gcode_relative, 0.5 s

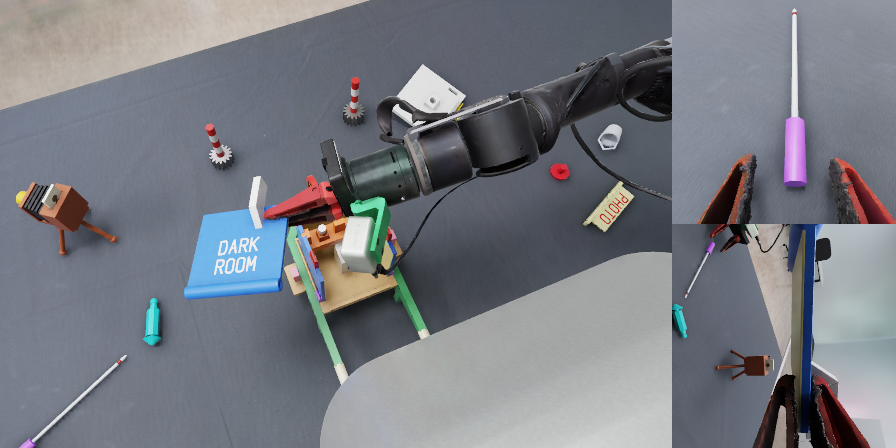R 386 45 336, 15 96 -25, 25 21 95, 5. L 323 538 26, 35 -77 -53, -91 -41 0, 39. Camera 169 79 783, 37 -16 -91, -40 -92 0

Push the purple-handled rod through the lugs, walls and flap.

T1 G91 G1 X0.0 Y0.0 Z0.0 A0.0 B0.0 C0.0 S0.0
T2 G91 G1 X5.2 Y-12.2 Z-7.9 A-0.2 B-0.4 C-0.3 S26.8
